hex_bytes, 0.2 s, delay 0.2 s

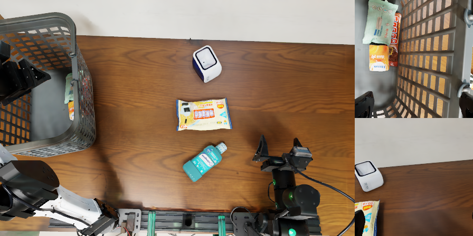R 313 630 165, 9 9 99, 100 3 -9, 97. L -369 515 289, 28 83 48, 87 -43 23, 76. Camera 819, 1 94 35, 100 -1 0

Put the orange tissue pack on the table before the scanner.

8008008008008008000007EB75B954845766839368
